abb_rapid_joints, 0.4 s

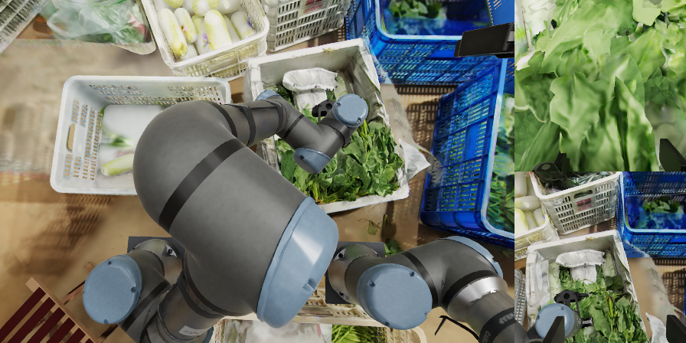R joints -72 -54 -112 -77 83 15, 382 -324 792, 47 2 -88, 2 -100 -1, 87. L joints -129 -132 -105 -36 88 -47, 365 -209 259, -6 0 -100, 13 -99 -1, 78. Camera 150 -14 1129, 16 2 -99, 2 -100 -1
T_ROB_R: MoveAbsJ [-71.7,-54.5,-111.6,-76.6,82.5,15.3], vmax, fine, tool0;
T_ROB_R: g_MoveTo 87.4;
T_ROB_L: MoveAbsJ [-128.9,-131.7,-104.9,-36.0,87.8,-46.6], vmax, fine, tool0;
T_ROB_L: g_MoveTo 77.8;

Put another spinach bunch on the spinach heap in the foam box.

T_ROB_L: MoveAbsJ [-129.0,-133.1,-104.6,-35.0,87.7,-46.7], vmax, fine, tool0;
T_ROB_L: g_MoveTo 77.2;
